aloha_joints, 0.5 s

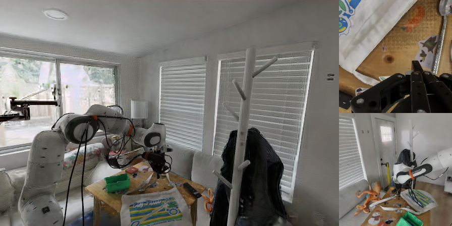R joints 4 10 -4 -110 1 121 -14, 602 7 76, 0 0 -100, -24 97 0, 0. Camera -71 -740 629, 70 70 -14, 71 -71 4
[0.074, 0.172, -0.065, -1.917, 0.019, 2.104, -0.238, 0.00]

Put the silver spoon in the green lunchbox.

[0.104, 0.114, -0.046, -2.036, 0.016, 2.169, -0.168, 0.17]
